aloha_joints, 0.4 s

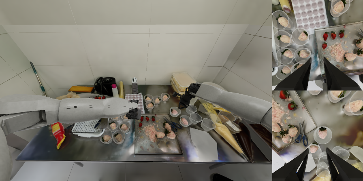R joints -73 -52 90 76 -28 -47 53, 675 -315 170, 9 15 -98, 86 -51 0, 51. L joints 82 42 -107 -107 136 19 -59, 560 77 176, 34 -6 -94, -15 -99 1, 35. Torso joints -176. Base. Camera 151 61 780, 77 1 -64, 1 -100 0
[1.432, 0.730, -1.872, -1.867, 2.376, 0.332, -1.032, 0.39, -1.276, -0.913, 1.578, 1.335, -0.484, -0.828, 0.928, 0.57, -0.176, 0.000, 0.000, 0.000]

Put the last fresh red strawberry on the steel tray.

[1.429, 0.729, -1.878, -1.866, 2.374, 0.330, -1.032, 0.39, -1.276, -0.913, 1.578, 1.335, -0.484, -0.828, 0.928, 0.58, -0.176, 0.000, 0.000, 0.000]
